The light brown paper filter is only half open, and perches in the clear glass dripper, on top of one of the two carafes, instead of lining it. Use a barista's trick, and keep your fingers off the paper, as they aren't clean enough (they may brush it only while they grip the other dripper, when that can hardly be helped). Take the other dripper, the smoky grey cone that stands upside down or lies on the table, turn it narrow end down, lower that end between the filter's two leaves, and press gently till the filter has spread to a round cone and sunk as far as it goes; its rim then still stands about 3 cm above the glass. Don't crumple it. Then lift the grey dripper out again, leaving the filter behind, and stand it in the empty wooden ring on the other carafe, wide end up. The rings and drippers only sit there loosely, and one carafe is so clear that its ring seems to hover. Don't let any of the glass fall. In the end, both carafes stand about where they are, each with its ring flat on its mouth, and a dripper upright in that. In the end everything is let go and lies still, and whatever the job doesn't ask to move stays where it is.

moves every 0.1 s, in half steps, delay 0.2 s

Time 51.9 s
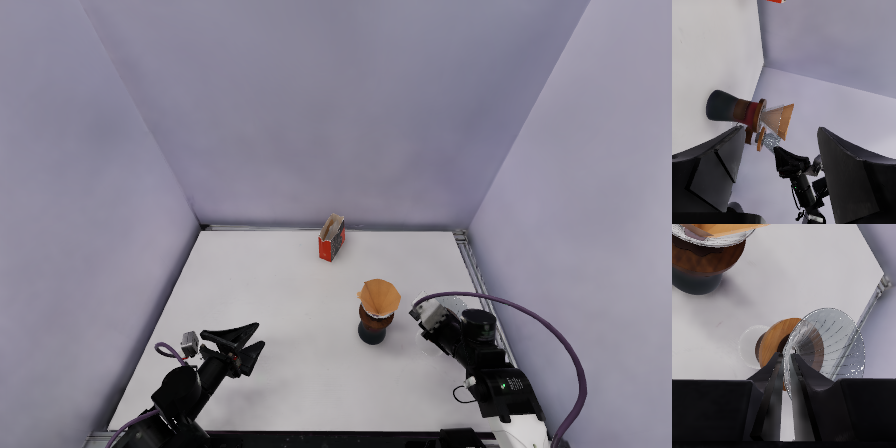C546 R559666326478558579568451554005 L448664318535520592494403523067

R500522500
R500516497
R499516496493500501496
R500500500500500500496
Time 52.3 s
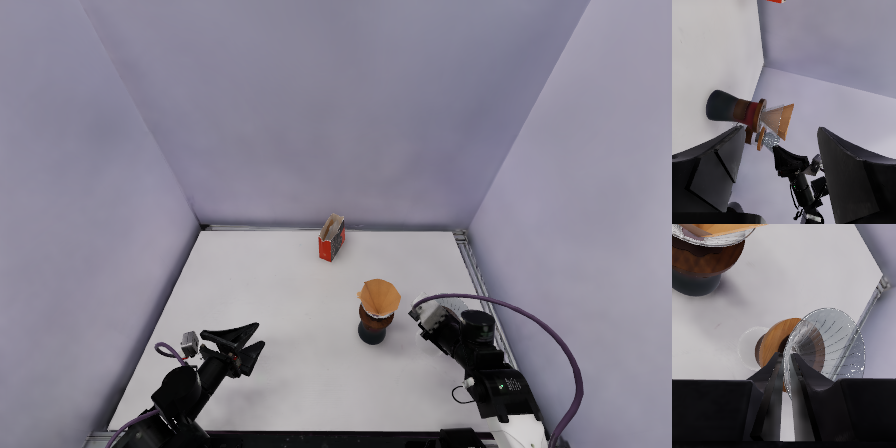C546 R559667327478557580568450554004 L448664318535520592494403523067

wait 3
R500500500500500500526
R500500500500500500526
R500500500500500500523
hold
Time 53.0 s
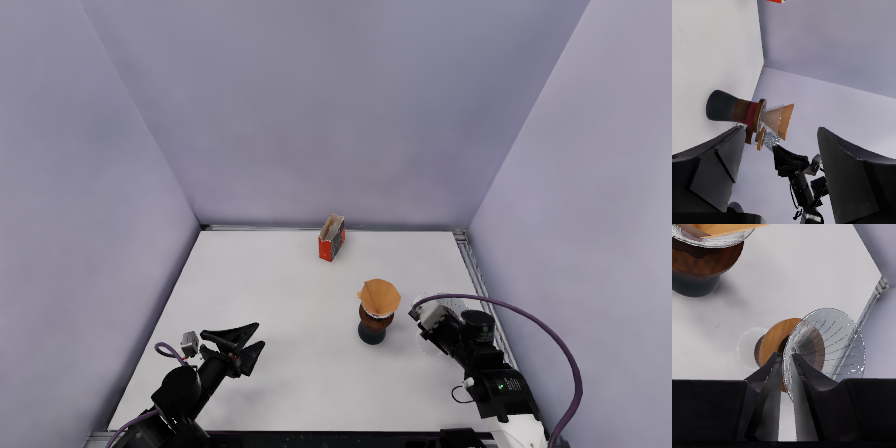C546 R559667327478556580568450554028 L448664318535520592494403523067

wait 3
R499494493
R500486487
R501468469
R502450450
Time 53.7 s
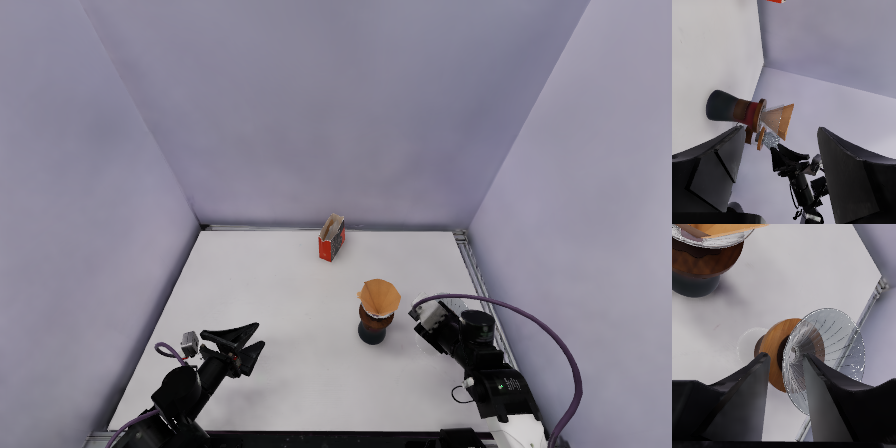C546 R559667327478556580568450553030 L448664318535520592494403523067

R502428435
R502414425
R502440440
R500474457493500501500
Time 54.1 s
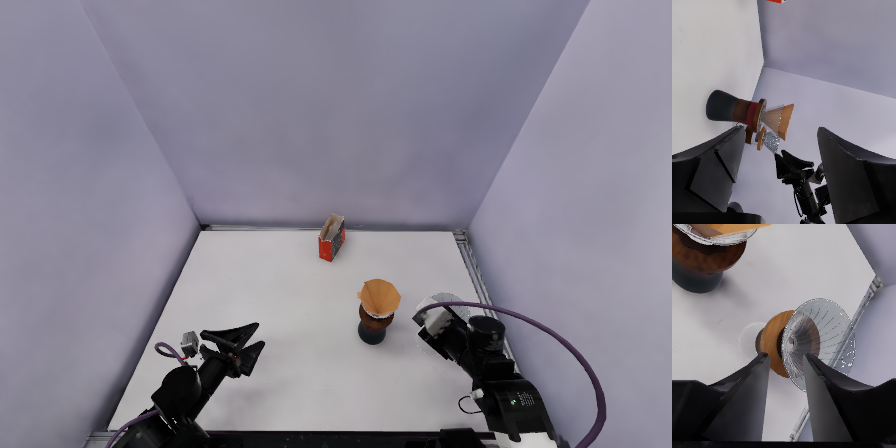C546 R560658320478554582568449552030 L448664318535520592494403523067

R500500474490500500500
R499504483492500499500
R499496488
R498492491
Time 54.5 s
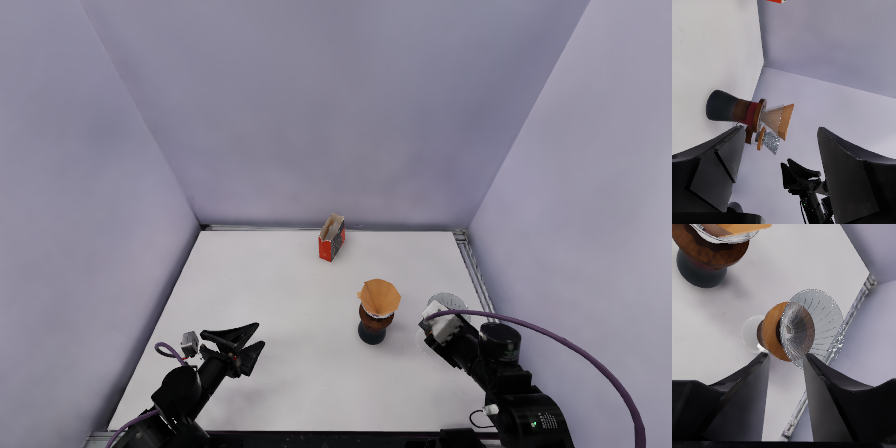C546 R560656316479556580568450553030 L448664318535520592494403523067

R498490494
R499490498
R499496498
hold
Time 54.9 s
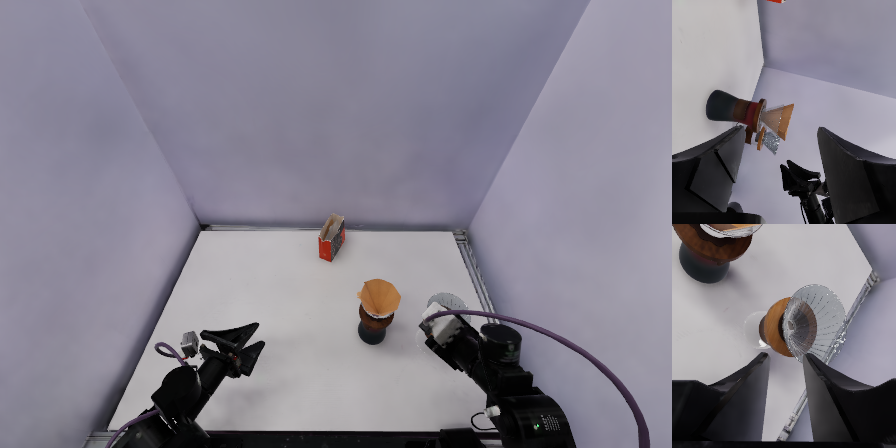C546 R560655315479556580568450553030 L448664318535520592494403523067

hold
hold
hold
hold
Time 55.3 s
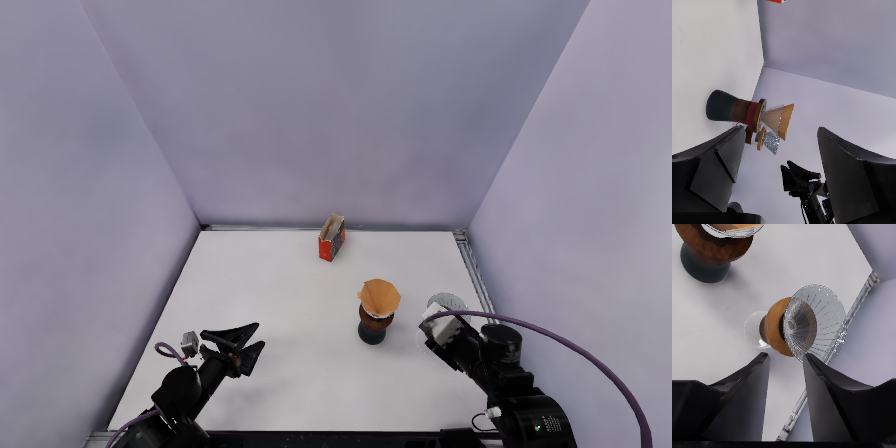C546 R560655315479557580568450554030 L448664318535520592494403523067

hold
hold
hold
hold
hold
